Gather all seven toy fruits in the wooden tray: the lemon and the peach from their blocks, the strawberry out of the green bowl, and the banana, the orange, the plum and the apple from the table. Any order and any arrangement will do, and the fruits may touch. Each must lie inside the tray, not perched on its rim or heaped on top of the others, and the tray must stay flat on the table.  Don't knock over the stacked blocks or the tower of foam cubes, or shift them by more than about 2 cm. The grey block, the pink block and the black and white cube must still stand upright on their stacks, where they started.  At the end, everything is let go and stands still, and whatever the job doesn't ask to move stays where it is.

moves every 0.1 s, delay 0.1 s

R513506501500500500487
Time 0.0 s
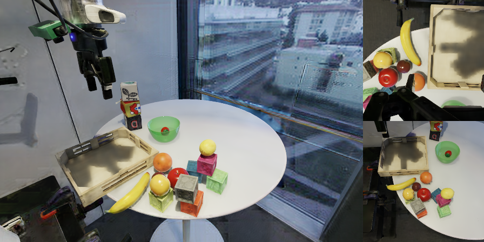C529 R441544369498600497428500569087e359459287

R525512502500500500487
R538518503500500500490
R547521503
R552521504500500499500
R553520504
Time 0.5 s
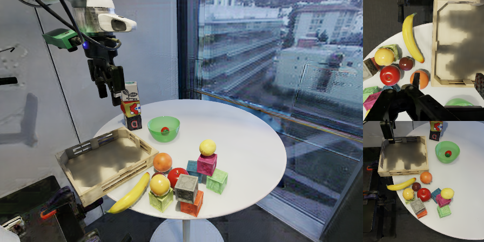C529 R450550369497600498429499570075e364457291

R553519505
R553519504
R553519504
R554519504
R554519504
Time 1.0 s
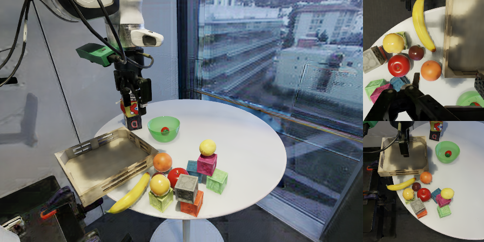C529 R465557371497600499429498571075e376455301

R554519504499499498500
R554519504
R554519504
R554519504
R554520504500499498500
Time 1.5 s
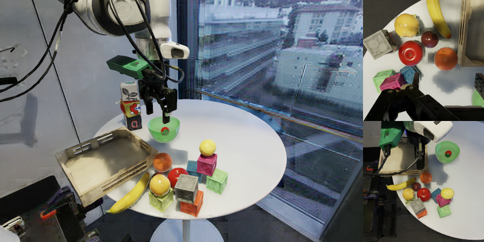C529 R481564372498600499429499571075e389455311

R554520505
R553520505
R553519506
R553519508
R540514508
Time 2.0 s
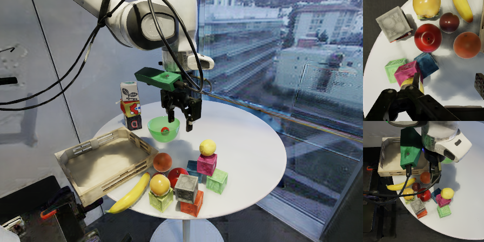C529 R497572372499600497429501571075e401459319

R537513508
R534510508
R533508507503499499500
R527506506503500499500
R524506505503500499500
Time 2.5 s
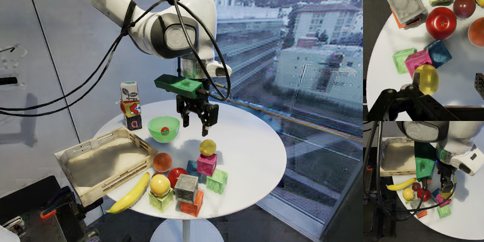C529 R508576373499600497429502571075e409463324

R522505505
R520504505
R519504505
R518504505
R517503504
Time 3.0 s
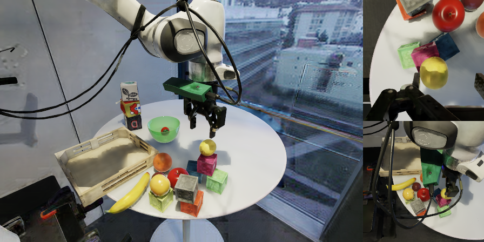C529 R513578374500600497430502571075e414465327

R517503504
R516503504
R513502503
R510501503
R507500503
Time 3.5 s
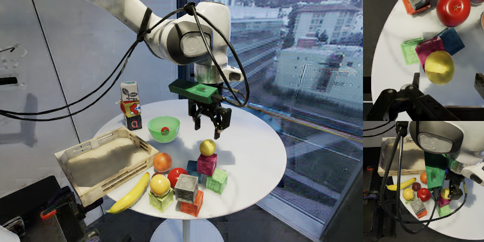C529 R516579374500600497430502571075e416466328

R506499503
R505499503
R505499502
R503500501
hold
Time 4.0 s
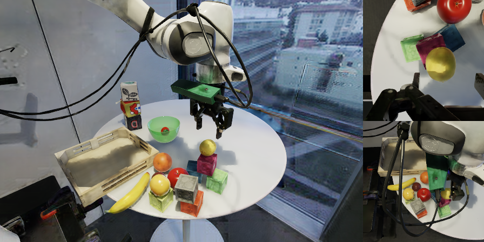C529 R517579375500600499429500571075e417467328

hold
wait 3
R499510500
R499521499
R499530499
R498537499
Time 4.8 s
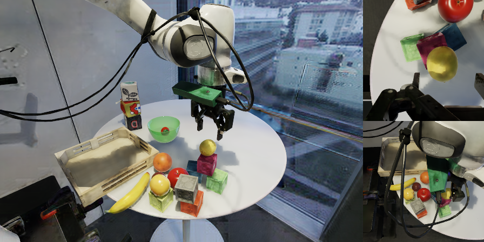C529 R518582375500600499429500571075e418468329

R497539498
R497538499
R496526499
R496514499
R496504499
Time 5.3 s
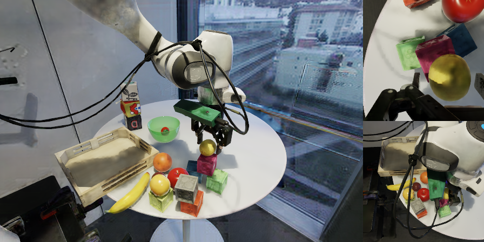C529 R518595375499600499429501571075e422472332

R496499499
R496498499
R496498499
R495498498501500500460
R495498498501500500460
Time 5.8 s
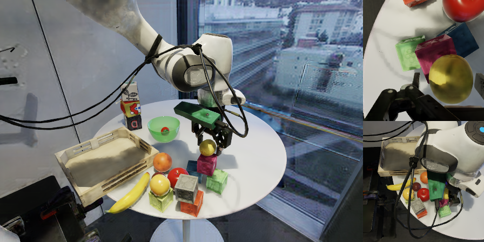C529 R518595375500600499429500571072e422472332

R496498498500500500460
R497498499500500500460
R483483507500501500460
R469468514500503500460
R459464519500505500460
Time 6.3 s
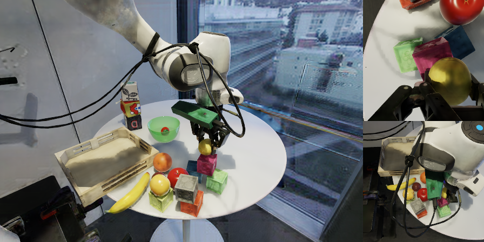C529 R515592376500600501429500570048e419469330

R452464520499506500460
R452471516497507501490
R452483513496507501490
R453493512496507501490
R456500511495507501490
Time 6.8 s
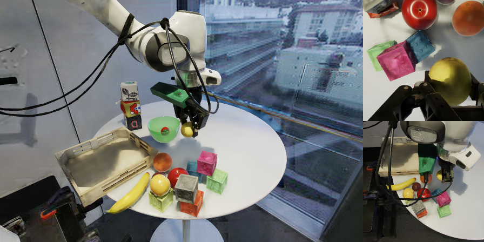C529 R497582386500600503433497574048e408463327

R458504513495507500490
R459505515496508499490
R463504515496508499490
R463504516497507498490
R463504517497507498490
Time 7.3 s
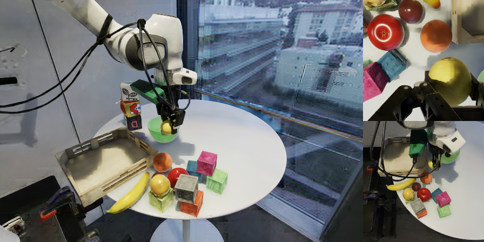C529 R482584392497600502438497578048e402460325

R465504516497507497490
R464505517497507497490
R463505518497508497490
R465505518498507497490
R465505518498507497490
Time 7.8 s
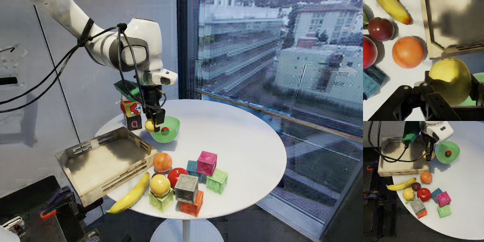C529 R464587401498600501443497582048e397459325

R464504519498507497490
R466504518498507498490
R465503519498508498490
R465503520498508497490
R466503520498508497490
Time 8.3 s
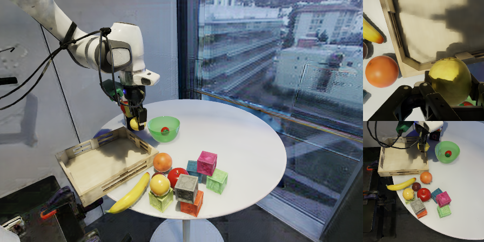C529 R451589407497600501448497586048e394458326

R465503520498507497490
R464503521498507497490
R466503520498507497490
R472514518498506497490
R477526515498506498490
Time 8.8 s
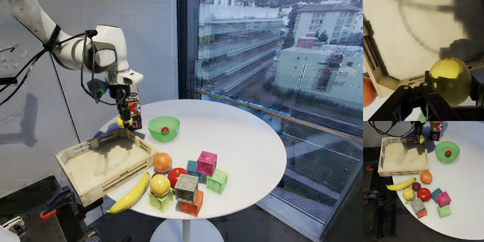C529 R435590414498600501453498588048e391458327

R484533512498505498490
R493544510498504498490
R499549509498503498490
R503550508498503498490
R504539508498503498490
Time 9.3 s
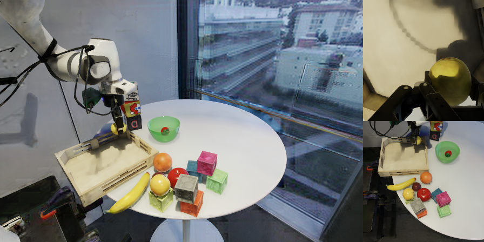C529 R430604416498600501456498590048e394461334

R505534508498502498490
R505528508498502498490
R505525508498502498490
R506523508498502498490
R506521508499502498490
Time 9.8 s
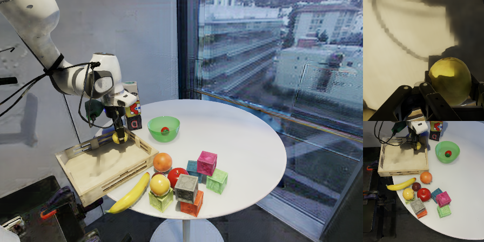C529 R429612415498600501456498590048e397464339

R507519508499502498490
R507518508498502498490
R507517507498502498490
R507517508498502498490
R507515508498502498490
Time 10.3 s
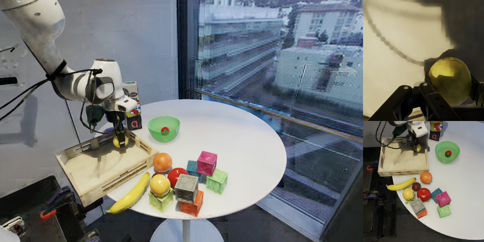C529 R429616415498600501457498590048e399466342

R507513509498501498490
R507510509498501498490
R507508509498501498490
R507508509498502498490
R507507509498502498521
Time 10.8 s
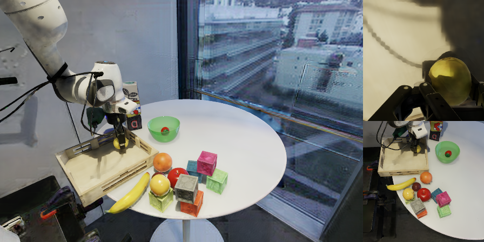C529 R430618416498600501456498590048e400467344

R506507507498502498521
R504506505498501499521
R502504502499501500514
R501501500499500500505
R500499498
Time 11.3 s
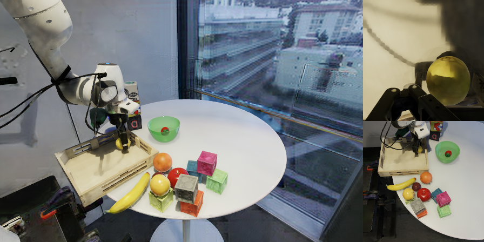C529 R431620418500600500458500591069e400469346

R500497497
R499497497
R498497497
R499497497
R499497498
R499497498
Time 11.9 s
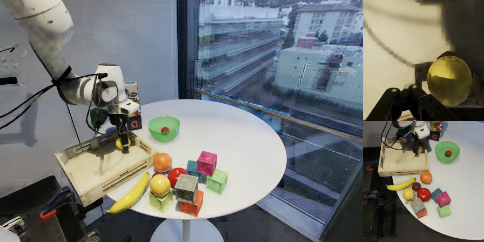C529 R431620418500600499458501591069e400469346

R499497499
R499497499
R499498499
R499499498
R499500498
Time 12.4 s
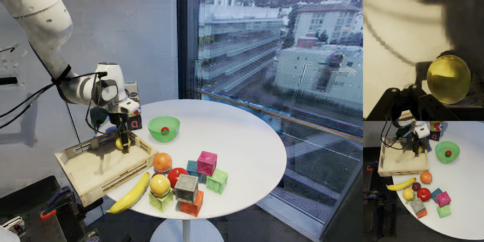C529 R431619418500600499458501591069e400469346

R499501498
R499501498
hold
hold
hold
hold
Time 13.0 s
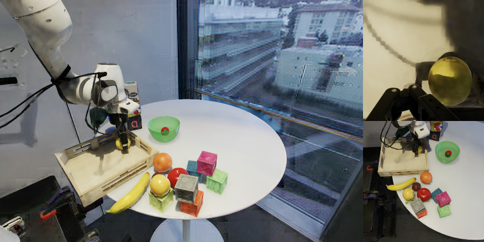C529 R431620417500600499458501591069e399467344

hold
R502477499
R503454496
R511444483
R518441470
R522455460
R523470456
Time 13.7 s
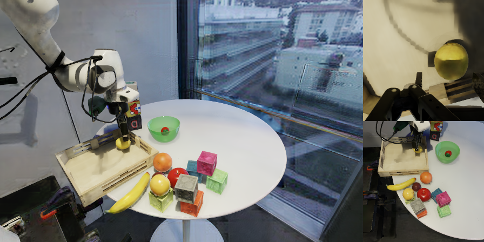C529 R436604413502600499458502591069e395462335

R522483456
R522490459501500503500
R522493461501500503519
R522492462501499503519
R523492463501499503516
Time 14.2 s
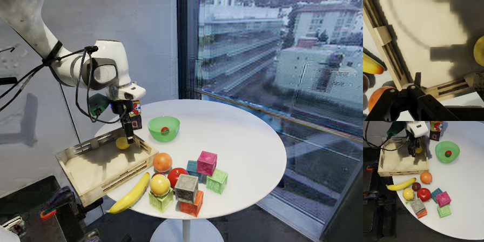C529 R446599397502600498458502591081e392458324

R523491463501499503507
R523491463
R523492463
R523492463
R524492464
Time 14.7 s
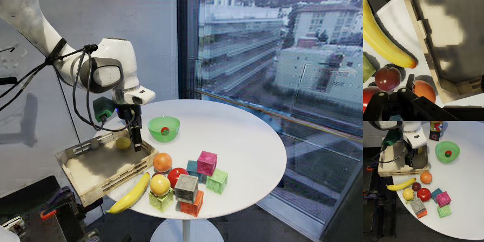C529 R456597381501600498458503591088e392456318

R524492464
R525493464
R525493464
R525493463
R526493463
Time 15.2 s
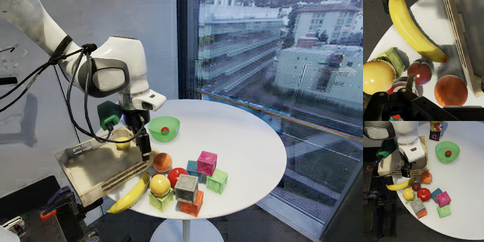C529 R465595368501600498458502591088e391456314

R526493463
R519494475
R518494477
R516495480
R517495479
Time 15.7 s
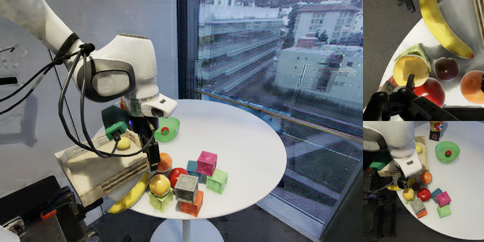C529 R472593357500600499458501591088e391455311

R515496484
R514496486
R513496488
R513496489
R514496489
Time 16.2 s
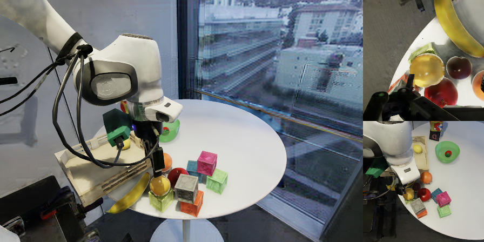C529 R475593352500600499458501591088e392455310

R514495490
R514495491
R514495492
R513496492
R512496494
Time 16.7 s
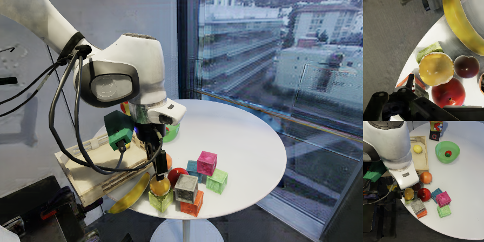C529 R477593348500600499458501591088e392455309

R510497496
R509497498
R509497499
R509497499
R509497499
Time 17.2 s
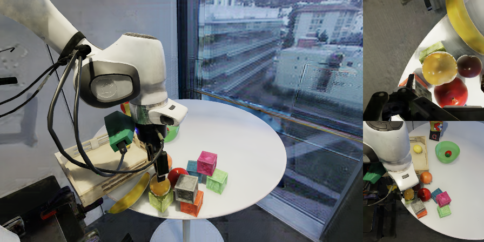C529 R478592348500600499458501591088e392455309

R508498499
R506500500
R503502501
R501503502
R500504502
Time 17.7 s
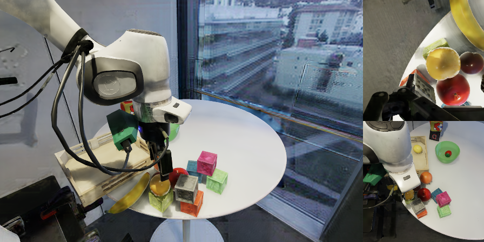C529 R480591347500600499457501590088e393455309

R500503502
R500501502
R500500502
R499499502
R499499502
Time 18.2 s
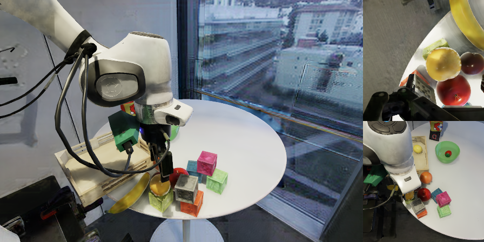C529 R480592348499600499457500590088e394456310

R499499502
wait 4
R499510500
R499521501
R499532500
R499541500
R500544500
R500544500
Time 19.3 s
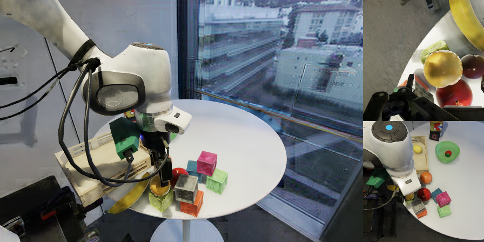C529 R479600348499600500458500591088e398457314

R501533500
R501521500
R501511500
R502504501
R502502501
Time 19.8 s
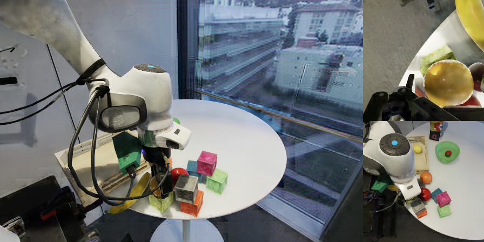C529 R479608348498600499458500591088e404459318

R502502501
R501502500501500498460
R500503500501500499460
R499503499500500499460
R498502498500500500460
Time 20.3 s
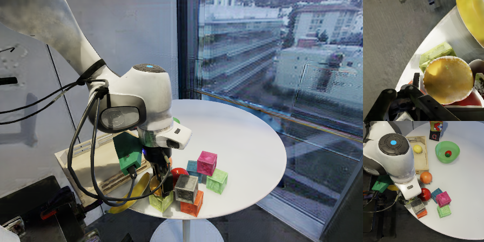C529 R480608348500600500458500591066e404459319

R499501499500500500460
R499501499500500500460
R483484505500500500460
R467468511500500500460
R456462515500500500460
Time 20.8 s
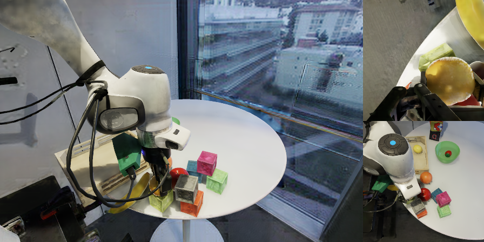C529 R476607350500600500457500590058e400458316

R449459515
R449462512
R449472511
R449482510
R451489510497502500490
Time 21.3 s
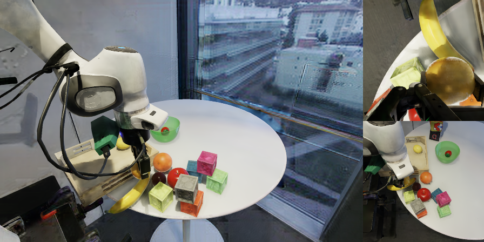C529 R462598357500600502456498590058e389455309

R451494510497502500490
R452495511497502500490
R455495510497502500490
R455496512498502499490
R454496513498503499490
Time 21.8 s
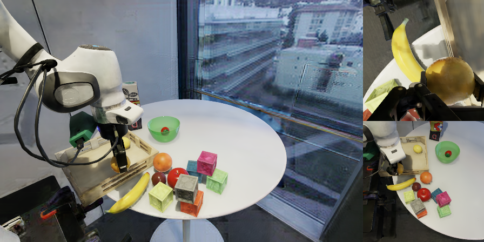C529 R443599364499600500455499589058e381454305

R455496513499503499490
R455497514499503499490
R455498515500503499490
R457498515500503499490
R457500516500503499490
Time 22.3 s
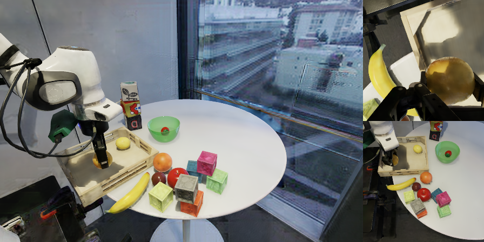C529 R428601369499600499455500589058e376454303

R457502517500503498490
R459503517501503498490
R462512515501504498490
R467520513501504499490
R472525511500504499490
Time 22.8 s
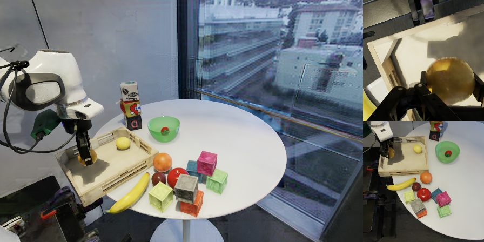C529 R413604375500600501455500589058e375454305

R481521508499503500490
R488523506499503500490
R494522505499503501490
R497522504499503500490
R498520504499503500490
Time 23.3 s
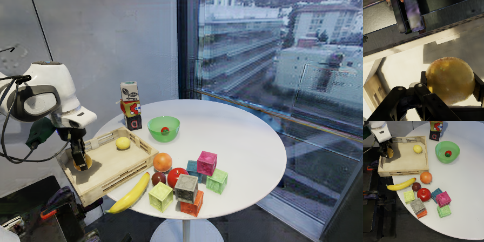C529 R408612376500600501456499590058e379455314

R499518504
R500515504
R502512505
R502511505
R502511506
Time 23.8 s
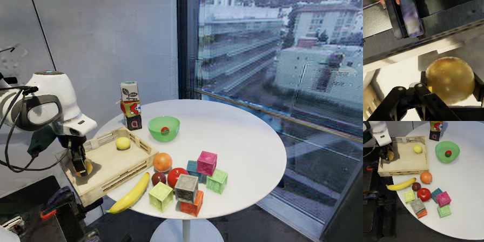C529 R407617376500600500456500590058e383456320

R502509506
R502506506
R502504506
R502502506
R502501505
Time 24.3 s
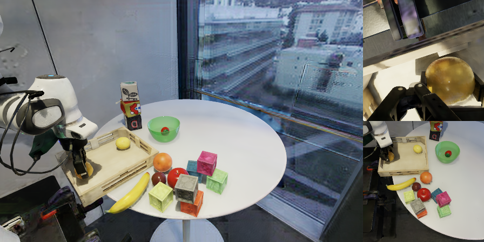C529 R407619376500600500457500590058e386457324

R503500505499501500520
R502500504499501500520
R502500502499501500520
R500500500499501500513
hold
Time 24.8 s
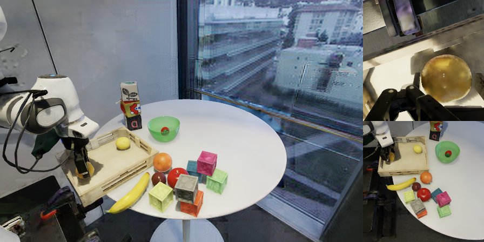C529 R408619378500600500458500591078e386457325

R499500498
hold
hold
hold
hold
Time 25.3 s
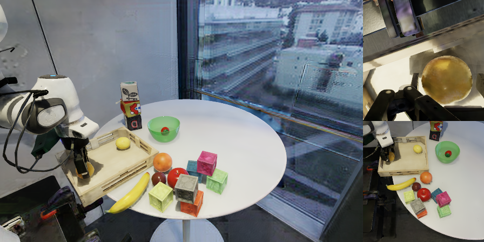C529 R408620377500600500458500591078e386457324

hold
hold
R505477497500498500500
R510455494500497500500
R521440488501493500500
R530432483503489499500
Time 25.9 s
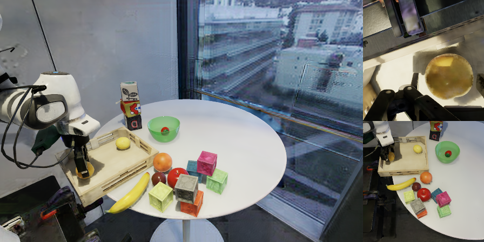C529 R410614376499600496457503590078e382456318

R536444477504487499500
R537460472504487500500
R536480469503486500500
R535494469502486501500
R535503470501485501486
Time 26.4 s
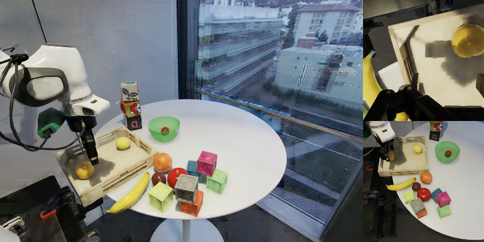C529 R424598369501600499445501583078e372455300

R536508472501485501486
R537511474501485501489
R538514476501484500500
R540516479502484500500
R542517480502485500500
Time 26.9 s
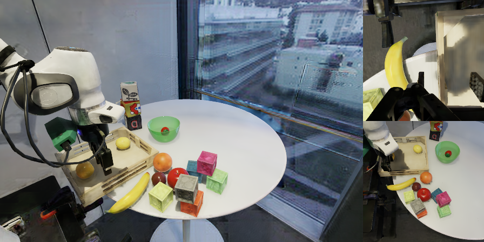C529 R437600358499600498432501574064e376454301

R532514488502488499500
R531514489502489499500
R528513491502489499500
R528512490502490499500
R523510492501492498500
